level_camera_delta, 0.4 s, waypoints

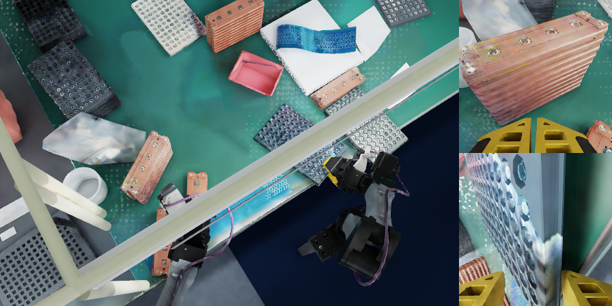R 312 1301 349, -61 62 49, 44 78 -43, 39. L -177 1192 238, -55 42 72, 80 2 60, 0. Camera 1349, 0 96 29, 100 0 0

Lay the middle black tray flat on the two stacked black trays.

R496437518522500519461 L500500500
